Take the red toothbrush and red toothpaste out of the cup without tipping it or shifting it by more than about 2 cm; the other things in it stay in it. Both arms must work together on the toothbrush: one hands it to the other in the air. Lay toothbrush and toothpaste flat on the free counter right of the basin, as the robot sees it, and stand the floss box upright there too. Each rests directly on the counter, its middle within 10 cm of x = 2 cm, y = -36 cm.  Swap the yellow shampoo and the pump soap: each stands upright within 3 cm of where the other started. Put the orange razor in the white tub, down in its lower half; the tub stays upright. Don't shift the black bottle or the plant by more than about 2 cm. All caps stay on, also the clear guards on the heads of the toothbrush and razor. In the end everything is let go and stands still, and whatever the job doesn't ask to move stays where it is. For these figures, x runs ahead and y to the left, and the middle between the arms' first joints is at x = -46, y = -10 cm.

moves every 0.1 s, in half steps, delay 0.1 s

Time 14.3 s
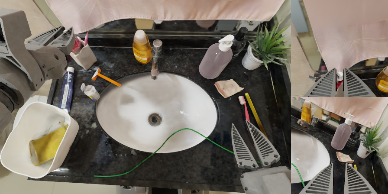C570 R551619275492537593590463522025e540565114 L442585327507549587599505489016e391560188

R376468544540476500505 L530478453476520459500
R374464542536472500505 L526498455474520459500e457448482
R373462534530470499509 L530510461474522457500e449432484
R373458528526468499507 L517516469474518461500
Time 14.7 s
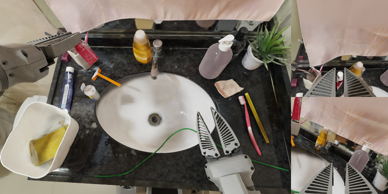C570 R527613283476511596587458527031e545572120 L451581317537557573593472475016e387556187

R377456522522468499511 L529522473474518459500
R379456518518468497508 L539522478474520459500e483458521
R390462511514470497509 L547524480474522457500e484452535
R408468508512474497507 L534520490474518459500
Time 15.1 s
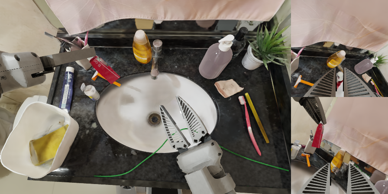C570 R500604287453498588579453540044e549578130 L462587309568553551571436471016e384548191

R430476505510480498506e496514536 L538524496474516459500
R446480504508484498500e491510528 L544520498476518459500
R470488503504492500500 L544514500480516463500e515468573
R488494503 L536506504485512469500e515462571
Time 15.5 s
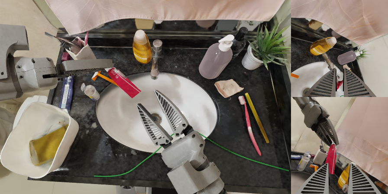C570 R491601288445494583574450545049e549581136 L471594305585541533549416477016e386545202

R492498498 L509498520491506478500
R492498498 L509494518495506484500
R492498498 L509490512500502490500
R492500498 L503488512
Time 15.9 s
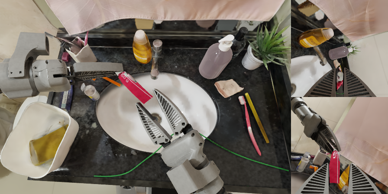C570 R490601288445494583574450546049e549581136 L475596305592530524535408482016e389541213

R494500498 L498492506e498488506
L498494504e498488506
L492494508
L498492506
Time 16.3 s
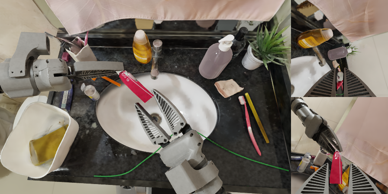C570 R490601288444494583574450546049e549581136 L475595306592529525534408481016e389540213

hold
hold
hold
hold
hold
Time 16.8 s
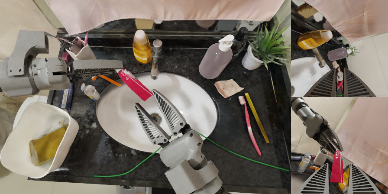C570 R489601288444494583574450546049e548581137 L475595306592529525534408481016e389540213

hold
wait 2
R485498519498498500500 L500500500500500500507
R470496539496496502500
R465496556
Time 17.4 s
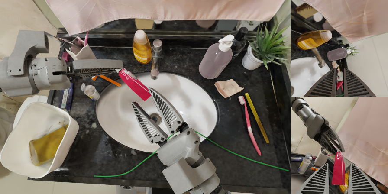C570 R487600290443494582573450547049e547582139 L475595306592529525534408481016e389540213

R463494562496498504500 Le496480508
R467496556494498502500 Le496476510
R474494549496498502500 L490496508
R487496529498500502495
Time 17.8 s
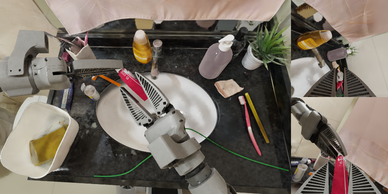C570 R478599301441496580572453551049e543584148 L475594306592528526534408481016e388537214

R499498512498500502495 L502506496
R502502504498500502494 L500506496
R504502504498502500494
R504502504498502500494 L500496502
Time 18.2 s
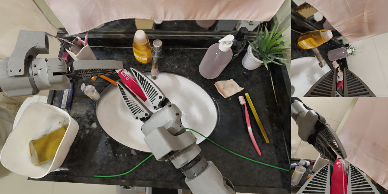C570 R477599302440496580572453551040e543584151 L475595306592529525534408481016e388537214

R504502502500500500494
R502504500500500500494
R502500500500500500494
R502498502500500502494
